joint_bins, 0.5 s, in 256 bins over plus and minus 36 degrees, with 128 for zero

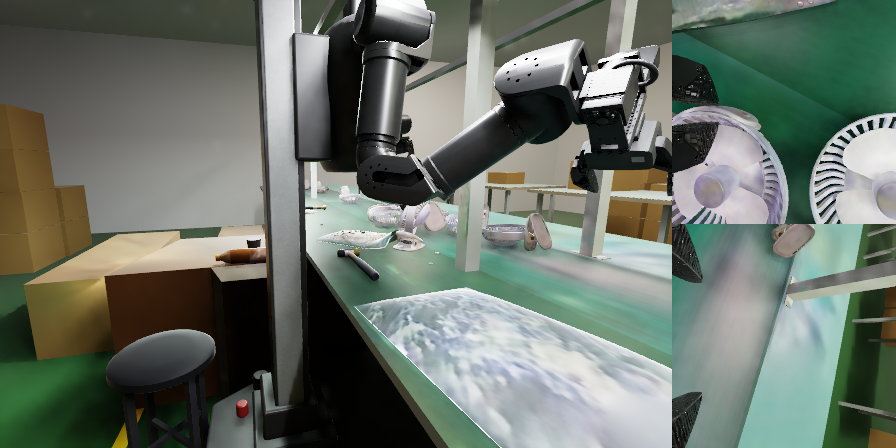R joints 4 -6 -46 -130 32 46 93, 378 -437 210, 75 32 -58, 39 -92 0, 92. L joints 64 110 42 -127 -109 -55 4, 327 296 83, 10 -11 -99, 88 47 4, 13. Camera -282 -860 264, 26 95 -18, 96 -26 -1

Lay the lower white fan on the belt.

128 128 128 128 128 128 128 255 137 132 127 134 126 136 125 0
